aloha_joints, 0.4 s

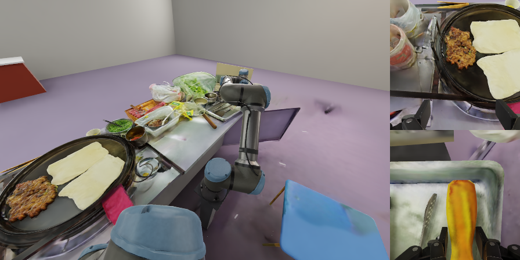R joints -152 -141 -48 -73 86 31, 265 -1131 122, -1 -17 -98, -100 6 0, 41. L joints -47 -54 -109 -85 72 41, 377 360 430, 49 -1 -87, -2 -100 -1, 88. Camera -120 0 728, 49 -58 -66, -77 -64 0
[-0.812, -0.938, -1.908, -1.487, 1.250, 0.712, 1.00, -2.652, -2.465, -0.844, -1.268, 1.504, 0.538, 0.47]

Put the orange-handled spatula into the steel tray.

[-0.812, -0.938, -1.908, -1.487, 1.250, 0.712, 1.00, -2.652, -2.475, -0.869, -1.233, 1.504, 0.537, 0.01]
